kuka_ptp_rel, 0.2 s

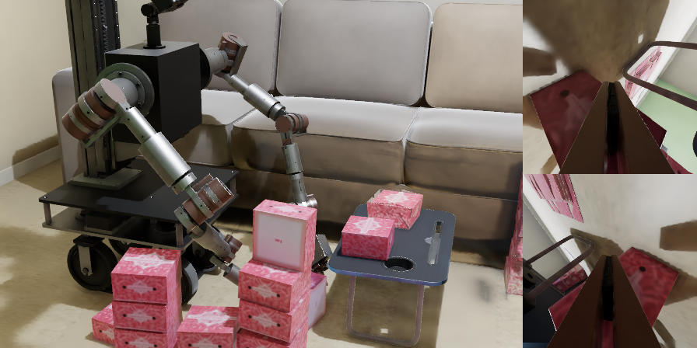R joints -48 82 -19 -60 -19 48 -132, 472 -160 87, 72 30 -62, -68 14 -72, 0. L joints 26 94 79 -43 41 30 61, 516 38 94, 56 -56 -62, 67 -14 73, 0. Camera 944 -1739 1142, -32 88 -34, 94 34 0

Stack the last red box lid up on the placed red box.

R: PTP_REL {A1 -0.04, A2 0.11, A3 0.04, A4 0.28, A5 -0.04, A6 -0.17, A7 0.03}
L: PTP_REL {A1 0.36, A2 0.04, A3 0.06, A4 0.72, A5 0.46, A6 -0.23, A7 -0.53}
